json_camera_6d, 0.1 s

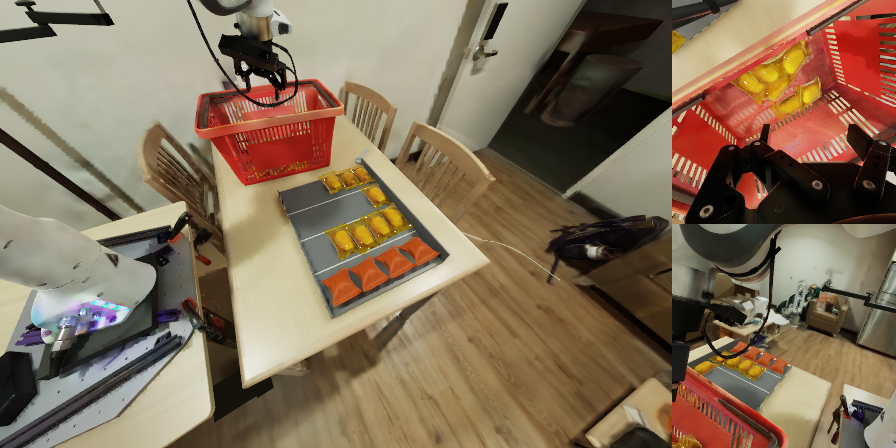R -238 -423 665, -22 38 90, -96 -23 -13, 87. Camera 575, -1 -61 -80
{"arm": {"position": [-0.238, -0.423, 0.665], "rotation": [-0.159, 0.894, -0.420, -0.963, -0.234, -0.133], "gripper": 0.087}}

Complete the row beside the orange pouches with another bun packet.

{"arm": {"position": [-0.297, -0.424, 0.719], "rotation": [-0.291, 0.834, -0.468, -0.938, -0.345, -0.032], "gripper": 0.087}}
